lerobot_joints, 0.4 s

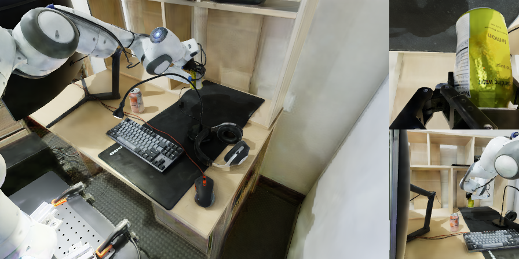R joints 32 63 -35 -71 63 168 -31, 900 83 179, 73 -2 -69, 1 100 -1, 64. Camera 94 -466 628, 62 44 -65, 58 -82 0
{"j1.pos": 32.4, "j2.pos": 62.9, "j3.pos": -34.9, "j4.pos": -70.7, "j5.pos": 62.7, "j6.pos": 168.1, "j7.pos": -31.0, "grip.pos": 73}

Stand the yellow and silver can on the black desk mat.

{"j1.pos": 27.4, "j2.pos": 75.7, "j3.pos": -40.6, "j4.pos": -57.7, "j5.pos": 59.2, "j6.pos": 167.4, "j7.pos": -15.7, "grip.pos": 72}
